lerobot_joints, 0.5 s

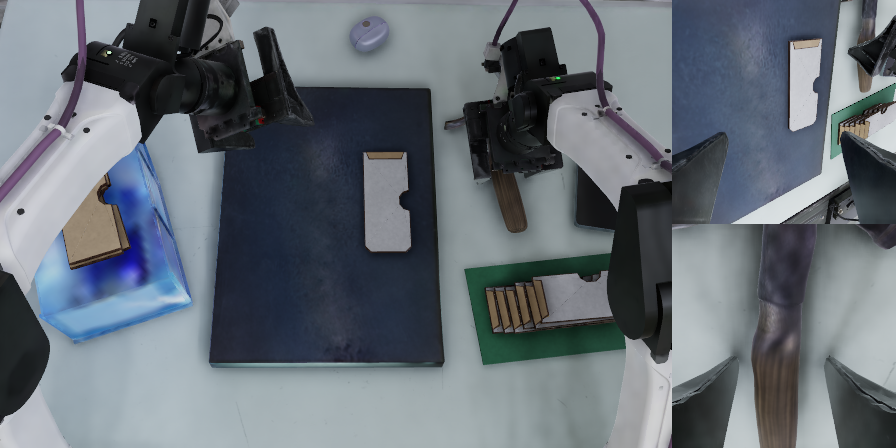R joints 11 125 92 -38 1 2, 449 -224 17, 32 3 -95, 15 -99 1, 64. L joints -18 109 95 -39 20 -34, 420 84 175, 42 -51 -75, 3 -82 57, 84. Camera -4 2 880, 39 1 -92, 2 -100 0
{"right_j1.pos": 10.8, "right_j2.pos": 125.4, "right_j3.pos": 92.2, "right_j4.pos": -38.2, "right_j5.pos": 1.3, "right_j6.pos": 1.6, "right_grip.pos": 75, "left_j1.pos": -18.5, "left_j2.pos": 109.4, "left_j3.pos": 94.5, "left_j4.pos": -39.4, "left_j5.pos": 20.4, "left_j6.pos": -34.2, "left_grip.pos": 98}

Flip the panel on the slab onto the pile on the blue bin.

{"right_j1.pos": 14.3, "right_j2.pos": 124.1, "right_j3.pos": 102.5, "right_j4.pos": -51.1, "right_j5.pos": 2.0, "right_j6.pos": 6.5, "right_grip.pos": 99, "left_j1.pos": -18.5, "left_j2.pos": 109.4, "left_j3.pos": 94.5, "left_j4.pos": -39.4, "left_j5.pos": 20.4, "left_j6.pos": -34.2, "left_grip.pos": 98}
